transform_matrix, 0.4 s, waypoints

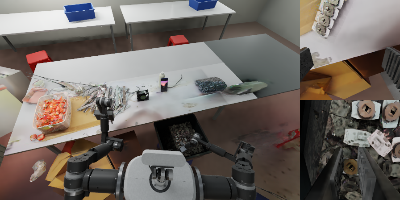R 406 -264 -225, 20 13 -97, 54 -84 1, 15. L 485 429 86, -2 -1 -100, -1 -100 1, 80. Camera -119 50 1163, 63 2 -78, 5 -100 2
right matrix: 0.814 0.545 0.202 0.406 0.530 -0.839 0.125 -0.264 0.238 0.005 -0.971 -0.225; gripper: 0.015
left matrix: 1.000 -0.006 -0.018 0.485 -0.006 -1.000 -0.012 0.429 -0.018 0.012 -1.000 0.086; gripper: 0.080

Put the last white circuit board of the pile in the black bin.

right gripper: 0.027
